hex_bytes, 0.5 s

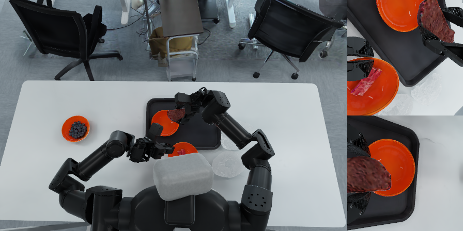R -2 1244 483, -55 84 -5, -11 -1 99, 64. L -23 1216 303, 57 78 26, 72 -32 -62, 3. Camera 1350, -1 93 36, 100 1 0

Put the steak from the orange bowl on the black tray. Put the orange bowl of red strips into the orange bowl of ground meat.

3899B36BE6C19E09B5BD6A4D2A96FDC3FA7E193FFF
